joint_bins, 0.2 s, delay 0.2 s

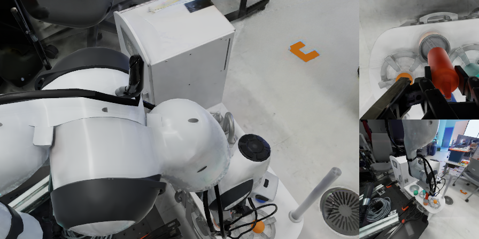R joints -25 49 11 -115 -29 161 11, 545 -98 172, -2 1 -100, 2 100 1, 35. Camera 272 -329 1133, 23 48 -84, 90 -43 0

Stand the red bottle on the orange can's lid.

129 132 126 131 127 130 129 1
